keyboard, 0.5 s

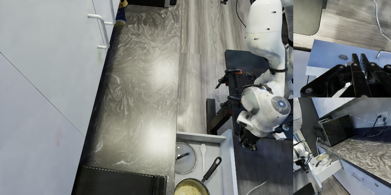R 475 958 231, -1 99 -17, 13 -17 -98, 9. Camera 939, 1 89 45, 100 -1 0

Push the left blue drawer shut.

> a1 f34 w1 i9 e1 j2
